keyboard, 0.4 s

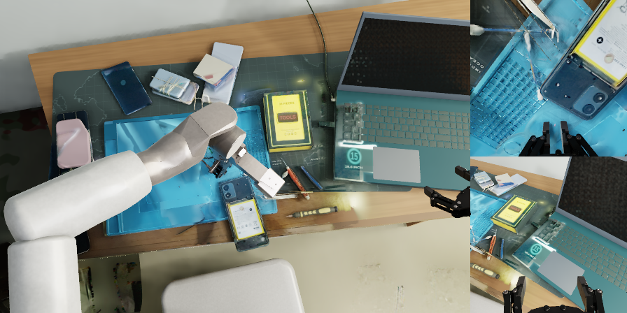R 403 762 190, -43 59 69, 85 1 52, 70. L -23 958 276, 0 100 0, -61 0 -79, 14. Camera 969, 0 95 30, 100 0 0

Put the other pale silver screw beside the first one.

L> a1 f1 x14
